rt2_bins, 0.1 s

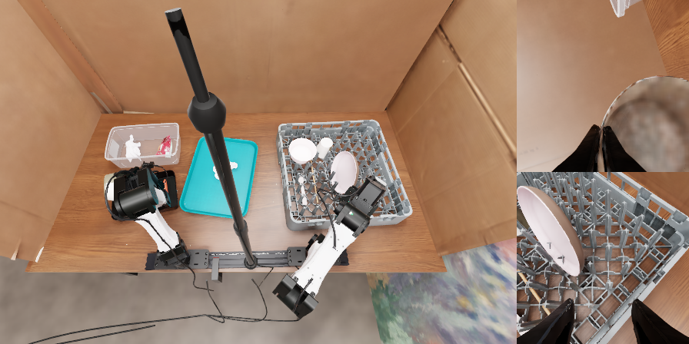R 159 -395 240, 52 -49 -70, -68 -73 0, 39. L 308 513 158, 35 93 -4, -36 9 -93, 5. Camera -158 -20 1018, 48 -3 -88, -3 -100 1

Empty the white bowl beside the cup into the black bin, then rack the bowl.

0 128 128 128 128 128 128 145 128 128 127 128 129 128 255
